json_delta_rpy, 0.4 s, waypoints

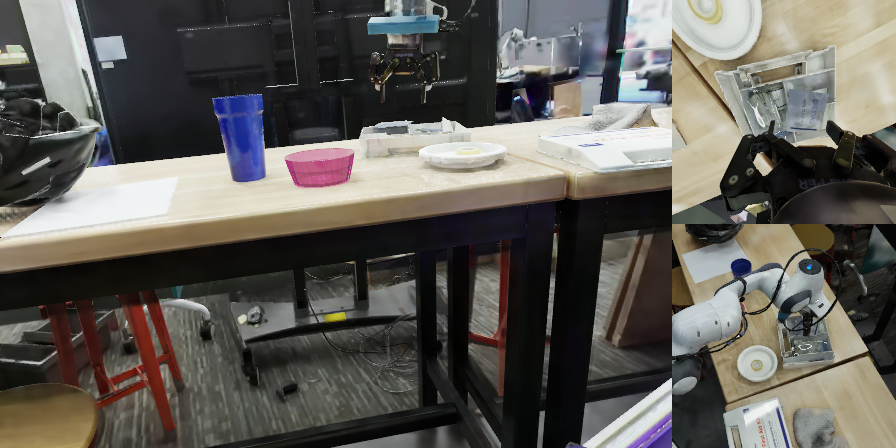R 724 -88 100, 9 2 -100, 76 65 8, 88. Camera -78 578 173, 82 -48 -32, -53 -85 -8

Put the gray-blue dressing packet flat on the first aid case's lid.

{"arm": {"position": {"x": 16.3, "y": 11.1, "z": -16.0}, "rotation": {"roll": 1.4, "pitch": 1.9, "yaw": -3.4}}}
